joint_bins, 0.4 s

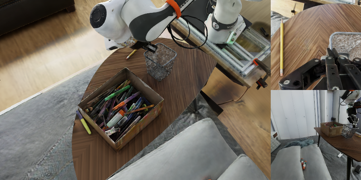R joints 30 15 -40 -97 12 76 -22, 465 -19 128, -55 14 -82, -11 97 23, 5. Camera 961 436 1075, -31 -34 -89, -75 66 1

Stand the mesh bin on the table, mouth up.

126 137 129 130 131 128 132 1
